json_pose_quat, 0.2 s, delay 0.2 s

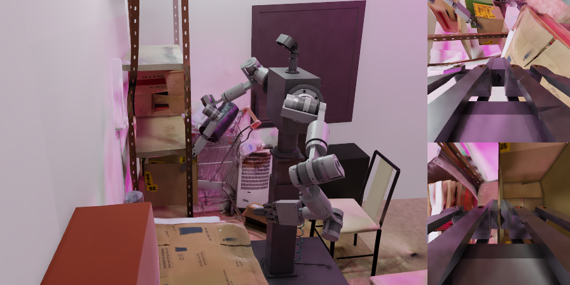R 477 -190 194, 59 15 -79, -1 -98 -20, 2. L 184 422 248, 64 -69 -34, -17 30 -94, 0. Camera 514 1774 1060, -10 -93 -34, -99 11 0
{"right": {"position": [0.477, -0.190, 0.194], "rotation": [0.092, -0.946, 0.037, -0.310], "gripper": 0.002}, "left": {"position": [0.184, 0.422, 0.248], "rotation": [0.232, -0.271, 0.771, -0.528], "gripper": 0.000}}

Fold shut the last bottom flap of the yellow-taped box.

{"right": {"position": [0.477, -0.184, 0.193], "rotation": [0.065, -0.948, 0.027, -0.311], "gripper": 0.000}, "left": {"position": [0.187, 0.419, 0.249], "rotation": [0.231, -0.270, 0.772, -0.526]}}
